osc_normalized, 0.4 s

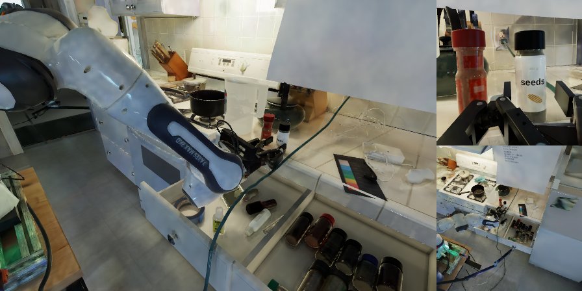R 723 -467 235, 96 -18 21, -18 -98 -3, 54. Camera 128 -758 565, 64 60 -48, 70 -72 2

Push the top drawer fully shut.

[-0.547, 0.176, 0.013, 0.024, 0.393, 0.075, -0.12]
